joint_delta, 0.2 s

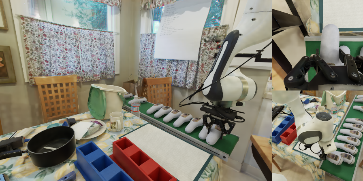R joints 6 23 -24 -153 54 171 45, 314 -190 85, -3 -2 -100, 92 -39 -2, 51. Camera 456 521 471, 39 -88 -27, -91 -41 4

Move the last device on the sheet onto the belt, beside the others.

R402467490478511497382460
